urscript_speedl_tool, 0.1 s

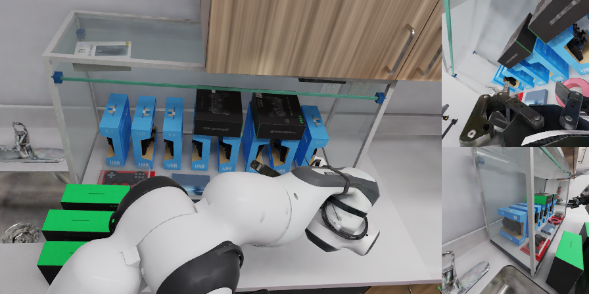R 174 712 630, -66 16 73, 54 78 31, 82. Camera 923, 7 71 70, 100 -10 0

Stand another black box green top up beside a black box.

speedl(in_tool([0.095, 0.032, 0.020, -0.05, 0.41, 0.55]), a=5)
rq_move(0)
